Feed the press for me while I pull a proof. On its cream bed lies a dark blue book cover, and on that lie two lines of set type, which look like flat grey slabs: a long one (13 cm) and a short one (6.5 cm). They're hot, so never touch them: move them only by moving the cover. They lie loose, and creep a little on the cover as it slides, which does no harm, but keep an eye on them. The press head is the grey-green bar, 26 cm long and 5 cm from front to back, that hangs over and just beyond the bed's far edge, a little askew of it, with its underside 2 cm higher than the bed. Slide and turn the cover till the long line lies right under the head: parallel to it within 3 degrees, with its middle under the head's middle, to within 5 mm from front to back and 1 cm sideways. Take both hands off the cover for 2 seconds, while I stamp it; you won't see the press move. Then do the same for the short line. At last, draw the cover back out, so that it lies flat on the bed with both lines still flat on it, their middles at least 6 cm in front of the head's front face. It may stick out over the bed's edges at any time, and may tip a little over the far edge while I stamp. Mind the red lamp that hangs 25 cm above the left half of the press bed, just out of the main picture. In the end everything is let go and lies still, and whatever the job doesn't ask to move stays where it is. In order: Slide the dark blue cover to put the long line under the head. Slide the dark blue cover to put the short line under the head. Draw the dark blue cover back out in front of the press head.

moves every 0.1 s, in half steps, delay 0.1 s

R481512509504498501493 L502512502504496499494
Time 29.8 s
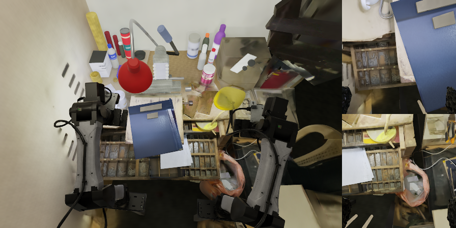C557 R580659339503589546600500493094 L443665352509590543599494492094

R462524517507496505493 L504524501508494497494
R441536526511494507482 L506532503514490496482
R434532533519496507486 L509522505523488495485
R433526540525498507492 L510514511530486496492
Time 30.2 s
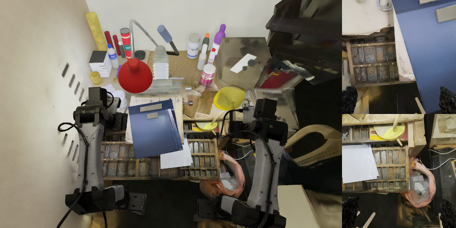C557 R571667341497589545600504499074 L444673350510591541600491495075

R452512535523502507500 L508502515528488496500
R453510541525504507486 L507504521528488496486
R451514543525504507486 L505508523528486496486
R437524543525500509492 L507518519528484496492
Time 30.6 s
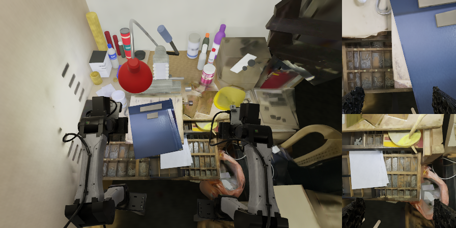C557 R561674345492586550600507503060 L446679350510587549599489499061

R453512537523502507500 L504506518526486498500
R455508541525504507486 L503502520528486498485
R450508545525502509486 L503504522530486496486
R440518545525500509492 L505514520530484496493
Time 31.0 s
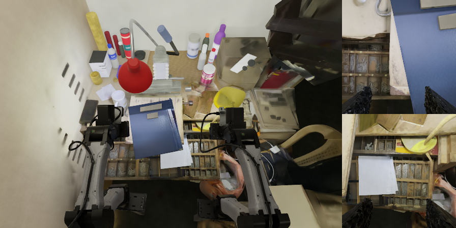C557 R552680349487583555599511507046 L448685350509583555599487504047

R453510541523502509500 L503504520528486496500
R453510543525504509486 L503500522530486496486
R448510548526502511486 L501500524530484496486
R436520549526500511492 L505510522530484496492
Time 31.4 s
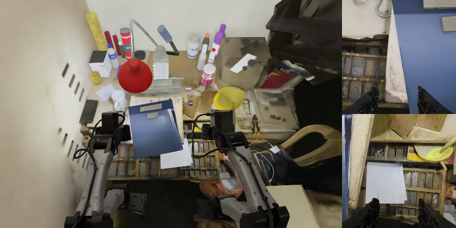C557 R543686353482578559598514512033 L449691350507579560599485508034

R450514545523502509500 L503500522528486496500
R450518547521502509487 L501498522530484496487
R446518550524502511487 L501498524532484496487
R435526553524500511493 L503506522532482496493
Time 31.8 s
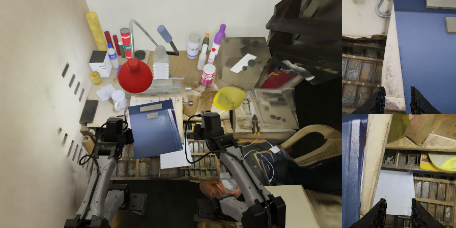C557 R532693358477573564597517517020 L451698350505575566598482512021

R446518546521502509500 L501498522528484496500
R446514548522502511500 L499494524530484496500
R448508548524502511500 L499492524532484496500
R448512546522500511500 L501496520529484494500
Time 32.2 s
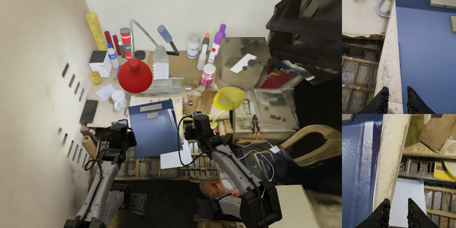C557 R523699362472568567596519521020 L452704351503571571597480516021

R453514539519500509500 L501492520529486494500
R463506535519502509500 L497484523528486496500
R470500530517504510500 L497480521526488496500
R476496528515504508500 L499476520524490497500
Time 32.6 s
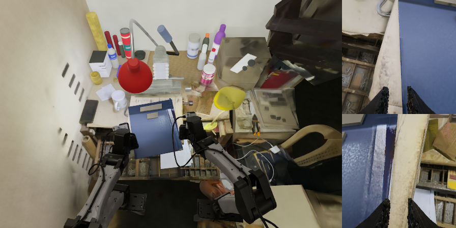C557 R518702365469565570595520523020 L452708351501567574596478518021

R479496523513504506500 L499476518522490497500
R480500519511502507500 L498478516520492497500
R482502517511502505500 L498478514520492497500
R484504516509502505500 L498480512518492498500
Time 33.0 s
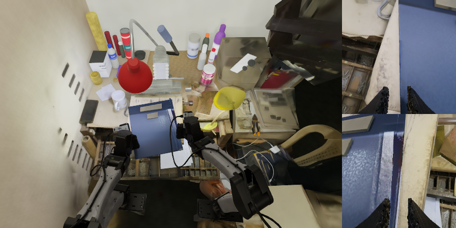C557 R515703367468562572595521525020 L453709352500565576595477520021

R484504514509502505500 L498480512518492498500
R488502514507504505500 L498478512518492498500
R491498509506504503500 L496476513516494498500
R495496509506504503500 L498474512516494498500
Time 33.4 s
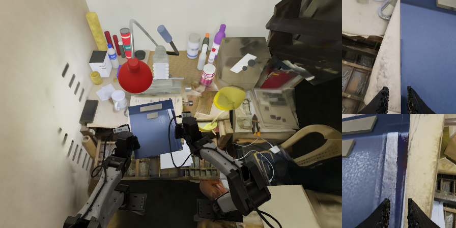C557 R513704368467560572594522526020 L453710352499563577595476521021

R497496508506504503500 L498472512516496498500
R499498506505504503500 L497474510514496498500
R501498506 L497474510514496498500
R501500504 L497478508512496498500
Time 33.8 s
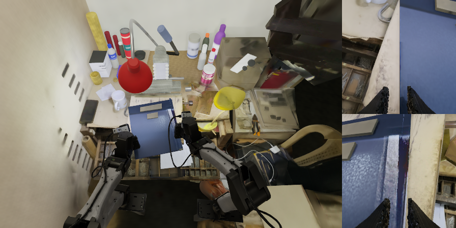C557 R513703369467559574594522525020 L453707353498560580594474521021

L497486506508498499500
L498494502
hold
hold
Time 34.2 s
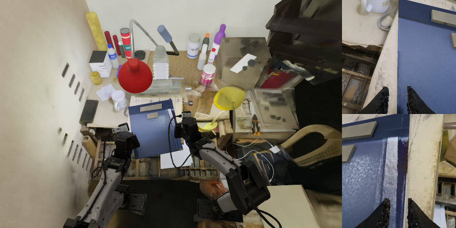C557 R513703369467558575594523524020 L453706354498558582594474521021

hold
R501508496 L502514500
R505516491 L506528499
R503524492 L506536499
R501526496 L504538501
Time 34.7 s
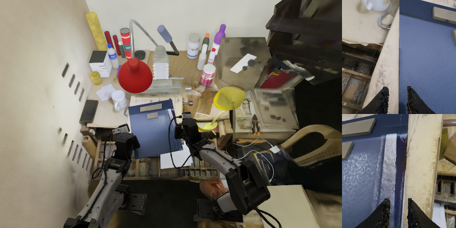C557 R513707368467559574594522524020 L453710353498557582594474520021

R498524502 L503536504
R499524504 L503540504
R498528500 L502546500494500501500
R501536496 L501556494490502501500
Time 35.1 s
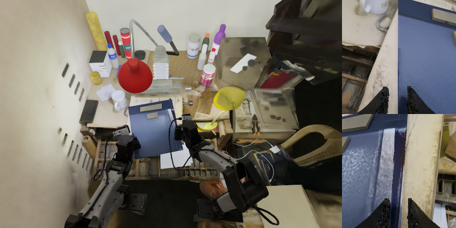C557 R513708369466555576594523525020 L453710356498551586594471519021

R503542492494500497500 L502562488484502502500
R505546489491500495500 L501566482480502503500
R504546485487500494500 L503566479476502503500
R501546482485500492500 L507566477474504504500
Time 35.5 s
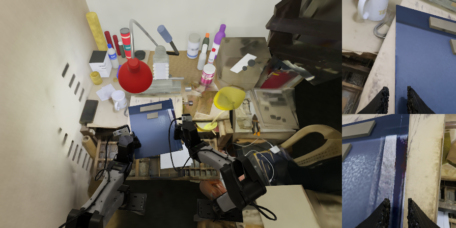C557 R512708371466551579594524525020 L453710358498547588593470518021

R497544478485500492500 L515564476472504504500
R488540475483498492500 L521560477472504504500
R484538474483498492500 L525556476472504504500
R485534476483498492500 L525554478472504504500
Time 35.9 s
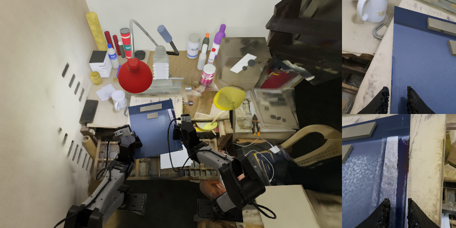C557 R511708370468551580595522523020 L455710358496546589594471520021

R485532476481496495500 L523552479472504502500
R483530476481494495500 L525550478472506502500
R478528475481492495500 L529548480472510500500
R472524476481492495500 L534544481472512500500
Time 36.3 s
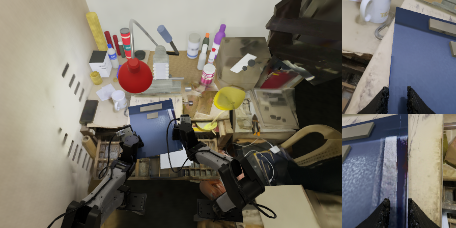C557 R511708370471551581596521521020 L455710358491546588593472524021

R470522474481490497500 L538542483471514498500
R470522474482488499500 L538542483473514498500
R470522476484488498500 L538542483473516496500
R470522476484486500500 L538542483475518495500
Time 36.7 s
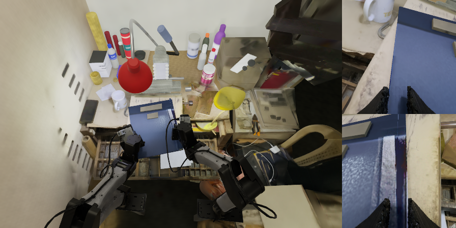C557 R511708370473552581596520519020 L455710358489547587593474526021

R468522476484486500500 L538542483475520495500
R468522476484484500500 L538542483475520495500
R468522476484484500500 L538542483475520495500
R470522476484484500500 L538542483475520495500
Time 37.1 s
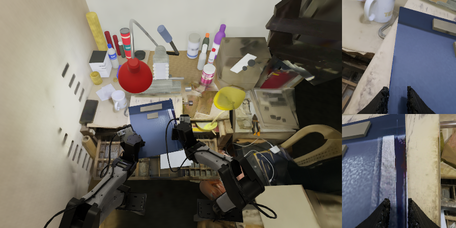C557 R511708370474553580596520518020 L455710358488548587593474527021

R470522476486486500500 L536542483477520495500
R470522476486486502500 L536542483477520495500
R470522476488486502500 L536542483477520495500
R470522476488484502500 L536542483477520495500
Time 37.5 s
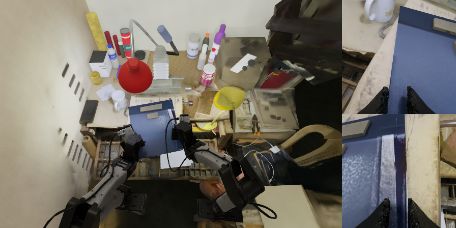C557 R511708370475554580597519518020 L455710358488548587593474527021

R470522476488484502500 L536542483477520495500
R471522484488486502500 L537540491477520495500
R473524492488486502500 L538540501477522495500
R475524497488486502500 L540540509477522495500
R476524501488486504500 L540540513479524493500
R478524503486486504500 L542540514481526493500
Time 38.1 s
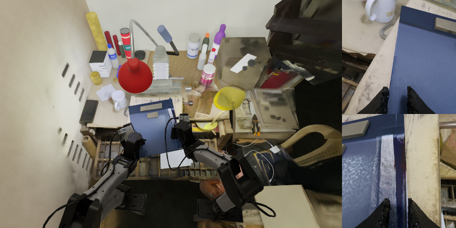C557 R511708372476554581597519517020 L455710361486549586593476529021

R478524505486486504500 L545538516481528491500
R481524507486486504500 L547538518481530491500
R483524506488486504500 L549538517481530491500
R483524506488486504500 L551538517481530491500
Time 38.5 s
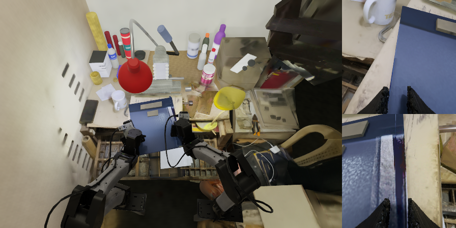C557 R511708376476554581597519515020 L454710365487550586593476529021

R483524506488488502500 L551538517483530492500
R485524508488488502500 L551538519483530492500
R485524508488488502500 L551538519483532490500
R485524508488486502500 L551538519483532490500
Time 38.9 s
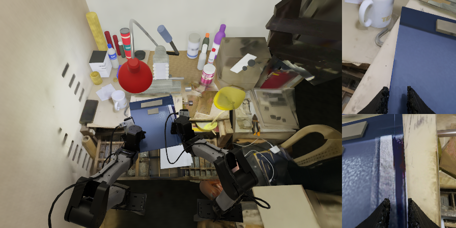C557 R511708379477554581597520514020 L455710369487550586593476528021

R485526508488486502500 L551538519483532490500
R485524508488486502500 L553542517481532491500
R485524508488488502500 L553546515479532491500
R485524508488488502500 L553546515479532491500
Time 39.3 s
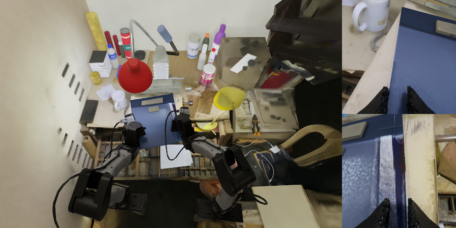C557 R512708382478554581597520513020 L455710374488550586593476527021

R485524508488486502500 L553546515479532493500
R485524508488486502500 L553546515481532493500
R485524508488486502500 L553546515481532493500
R485526508488486502500 L553546515481532491500
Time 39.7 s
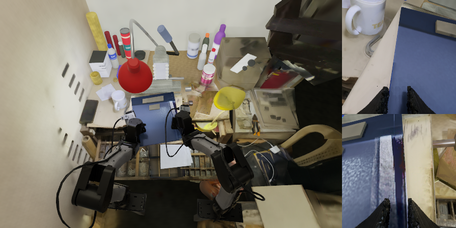C557 R513708386479554581597520511020 L456710378489550586594477525021

R485524510490488501500 L553546517479532491500
R485526510490488501500 L553546515479530491500
R485526510490488501500 L553546515479530493500
R485526510488488502500 L553546515481530493500
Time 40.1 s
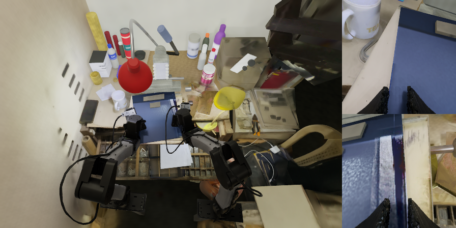C557 R513708390480554582597521510020 L456710383491551586594476524021

R485526510488488502500 L553546515481532493500
R485526510488486500500 L553546515481530493500
R485526510490486499500 L553546517481530493500
R485526510490488499500 L553546517481530491500
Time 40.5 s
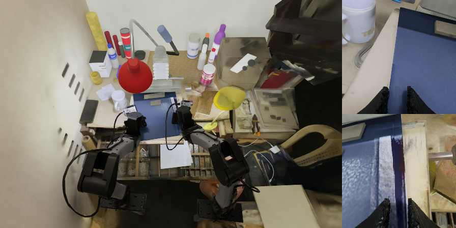C557 R514708393481554582597521509020 L457711387492551586595477523021

R485526508490488501500 L551546517481530493500
R485526510490488501500 L553546517479532493500
R485526510488488502500 L553546517479530493500
R484526504488486502500 L551546507481530493500
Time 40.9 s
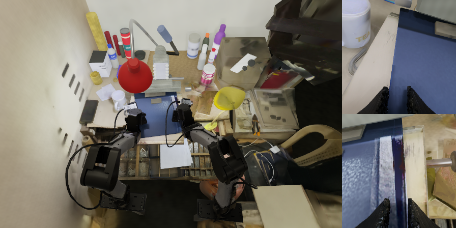C557 R515708397482554582598521508020 L457711392493551586595477521021

R484526502488486502500 L551546503481530493500
R484526500490486501500 L551546503481530493500
R484526504490488501500 L551546507481528493500
R484526504490488501500 L551546507481528493500
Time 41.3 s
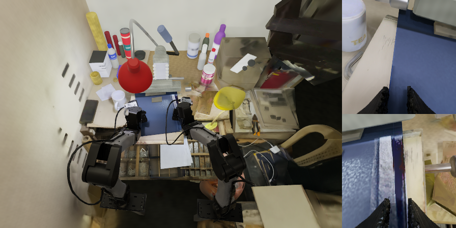C557 R515708398482554582598521507020 L457711394494551586595477520021

R485526506490488501500 L551546507481528493500
R485526506490488499500 L551546507481528493500
R484526500490486499500 L551546503481528493500
R483526494490486501500 L550546495481528493500
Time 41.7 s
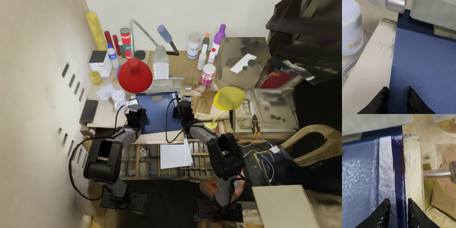C557 R515708401483554582598521506020 L458711396495551586595477519021

R483526490490486501500 L549546491481526493500
R483526490490486501500 L549546491481526493500
R483526490490486501500 L549546491481526493500
R483526490490486501500 L549546491481526493500
R483526490490486501500 L549546489481526493500
R483526490490486501500 L549546489481526493500
R488526484490488501500 L553546493481530493500
R493526479490490501500 L556546494481530493500
R496526474490492501500 L560546496481532493500
R502526471490494501500 L562546497481534493500
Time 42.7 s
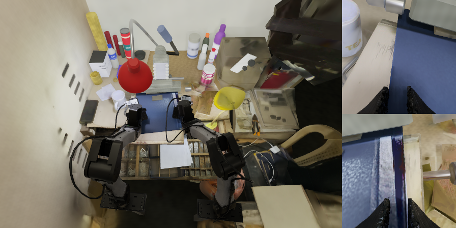C557 R515708401483554583598521506020 L458711397495551586596477519021

R505526467488496500500 L566546497481536493500
R507528467488496500500 L566546497481536491500
R507528467486498500500 L568546497481538491500
R509526466486500500500 L570546498481538491500
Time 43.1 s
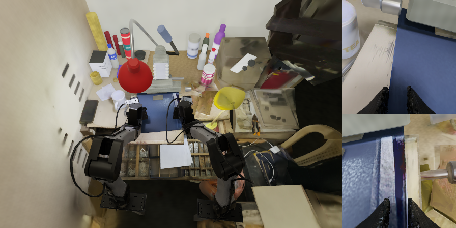C557 R516708400484553583598521505020 L459711398497551586596478516021

R506528469486500500500 L568546497481538491500
R504528469486498500500 L566546493481536491500
R502528471486496500500 L563546489481534491500
R500528472486496500500 L561546488481532491500
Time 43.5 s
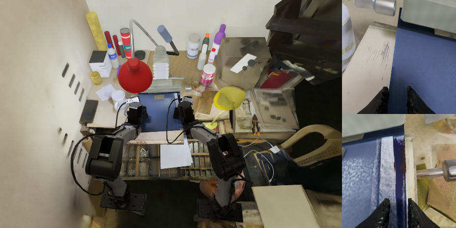C557 R517708400485553584598522503020 L459711399499552586596478514021

R500528472486494500500 L561546488481532491500
R500528472486494500500 L561546488481532491500
R500528472486494500500 L561546488481532491500
R500528472486494500500 L561546488481532491500
R501518482492496499512 L535530493487520494512
R503508494498498500512 L510512497494508497512
R506502501500500500507 L494504499498502500506
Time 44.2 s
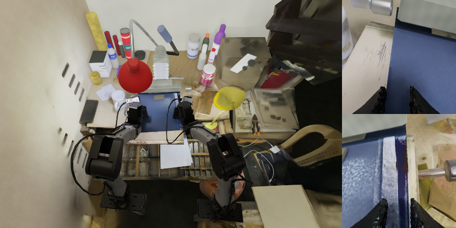C557 R516708400484552584597522505031 L461710399502551586596476512032

R512500500 L490502497498498502500
R512494500 L490498497498496502500
R512480500 L492484497
R512466500 L492474497
R516466496496498499500 L488474486494502501500
R517468494496496499500 L485474476492504499500
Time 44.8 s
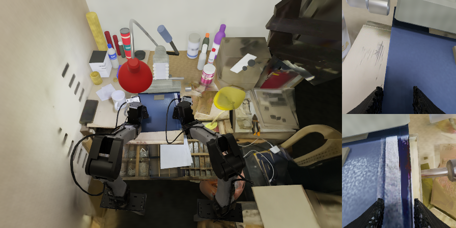C557 R516708400484554583598522504031 L461710398502553585597477512032

R519468491496494499500 L484476474492506497500
R521468493496492499500 L485482476494508497500
R522468495496492501500 L483494476492506497500
R520468495498492498500 L484500474490508497500
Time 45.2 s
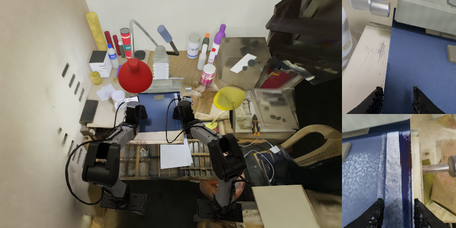C557 R515708398482557580597522506031 L460707396505554584596475510032

R522468495498492498500 L486504472490508499500
R523468495500492498500 L486504470490508499500
R524468497500494498500 L486506474490508501500
R524468499 L487504480492506501500
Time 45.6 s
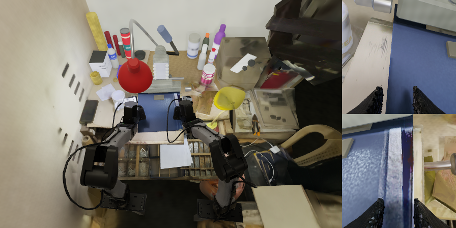C557 R515708397478559578597523509031 L459707393509556582596472509032

R524468501 L490504483494506503500
R524468501 L490504485494504503500
R524468501 L490502487495504505500
R524468501 L488500489497502505500
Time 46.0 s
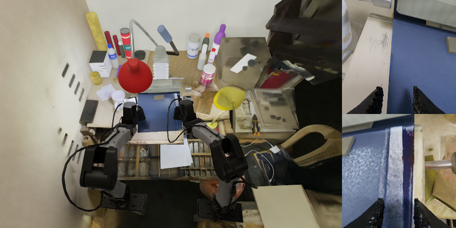C557 R516708396478560577597523510031 L458707392509558581596473508032

R523468505 L491498491
R517472508506502499500 L495500495
R509478509506502499500 L497502496
R501484508 L500504498
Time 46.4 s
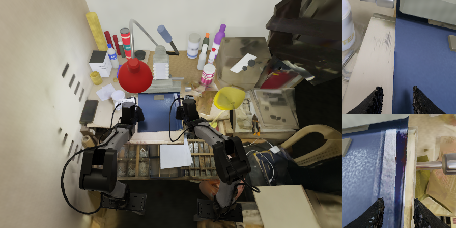C557 R518705396478560577597522510031 L458707391509558581596474508032

R499488506
R499490506
R501494504
R500496502
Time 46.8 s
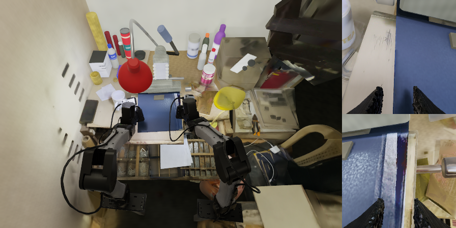C557 R518704397478559578597522510031 L458707391509559581596474508032

hold
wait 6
R500514502502500500488 L496516501500500500488
R500530502502500500488 L494530501500500500488
R500530500500500500493 L494526503502502500494
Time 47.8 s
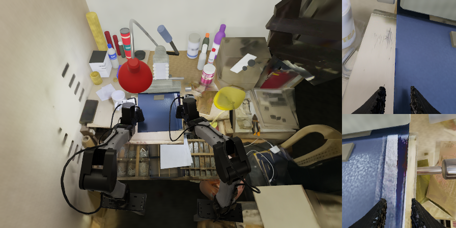C557 R518703398478557579597523511020 L457710390509560579596474509021

R501548496 L497524510
R503560494 L502526514
R503568494494500499500 L504532514
R503570494492500497500 L503534510
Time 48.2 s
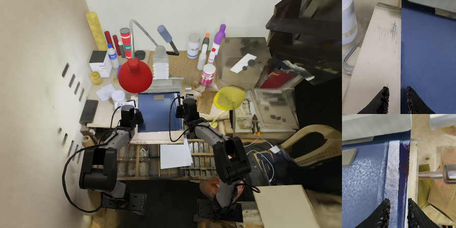C557 R518704398477555581597523512020 L457710391509557582596474507021

R503572494492500497500 L503538506
R503576494490500497500 L502546502494502501500
R503580492489500495500 L502552500492502501500
R503582494487500496500 L502558498490502501500
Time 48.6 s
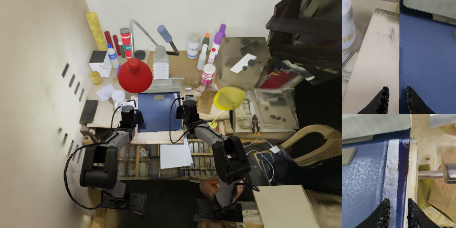C557 R518706398477554581597523512020 L457710392510553584596473506021

R503580492489500495500 L501560494488502502500
R503572492489500495500 L501560492486502500500
R503568492489500495500 L500560488484502500500
R503562492489500495500 L500562488482502500500
